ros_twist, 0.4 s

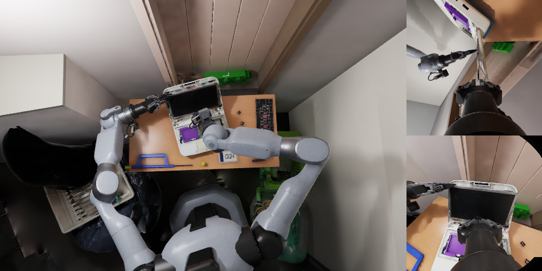R 584 -136 106, 64 8 -77, 12 -99 0, 0. L 655 -41 194, 7 -99 15, 82 -3 -57, 13. Camera 284 -81 1363, 13 -4 -99, -31 -95 0

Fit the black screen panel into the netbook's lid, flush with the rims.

right_twist: {linear: {x: 0.003, y: -0.001, z: -0.003}, angular: {x: 0.00, y: 0.00, z: 0.00}}
right_gripper: {position: 0.000}
left_twist: {linear: {x: 0.023, y: 0.038, z: 0.028}, angular: {x: -0.12, y: 0.01, z: 0.13}}
left_gripper: {position: 0.012}
